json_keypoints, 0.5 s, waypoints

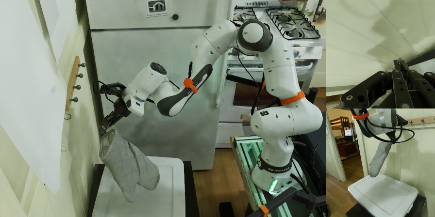R 680 -119 550, 67 16 -72, -35 -79 -51, 8. Camera 508 821 1460, -6 -76 -65, -100 8 0
{"arm": {"points": [598.8, -138.4, 636.5, 684.6, -108.3, 557.0, 674.9, -130.0, 543.1]}}

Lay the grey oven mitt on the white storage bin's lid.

{"arm": {"points": [583.9, -176.7, 430.7, 650.1, -138.6, 337.6, 634.0, -143.3, 326.4]}}
